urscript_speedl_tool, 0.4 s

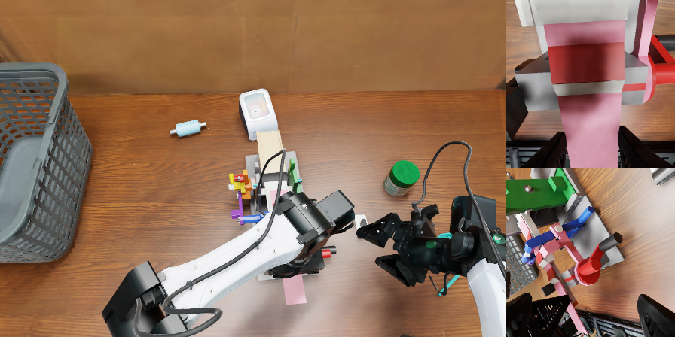R 230 691 198, -62 72 31, 56 68 -47, 83. L 69 725 169, 1 100 -3, 99 0 10, 39. Camera 866, -1 88 48, 100 1 0

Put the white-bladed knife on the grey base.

speedl(in_tool([0.000, 0.000, 0.000, 0.00, 0.00, 0.00]), a=5) # right
rq_move(37) # right
speedl(in_tool([0.024, 0.002, -0.001, 0.00, 0.00, 0.00]), a=5) # left
rq_move(255) # left
